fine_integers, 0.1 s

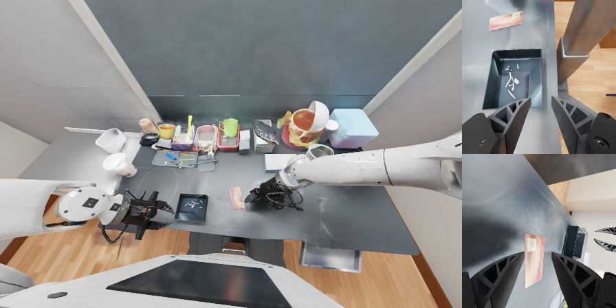R 227 -56 46, -31 71 -64, -24 59 77, 39. L 131 251 83, 1 -50 -86, -100 -1 -1, 39. Camera 91 -18 630, 53 8 -84, 7 -100 -5
22659,-5608,4619,5221,-26359,-12371,3873,13103,25088,8305,19314,-19206,5291,3926

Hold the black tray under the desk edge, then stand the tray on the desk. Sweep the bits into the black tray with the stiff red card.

23297,-7099,7552,5261,-26417,-12257,3990,13030,26158,9750,19318,-19316,5190,4046
